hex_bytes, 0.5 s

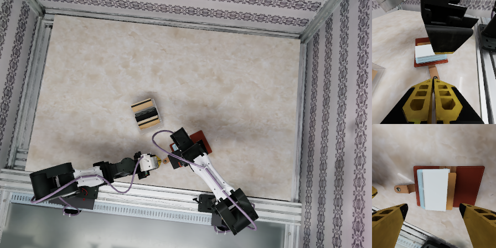R 0 1396 129, -11 99 10, 90 5 44, 92. L -114 1404 101, 84 49 24, 27 0 -96, 0. Camera 1451, 0 98 18, 100 0 0

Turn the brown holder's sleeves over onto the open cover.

80080B7FE7FA7F780D007800800800800800800FFF
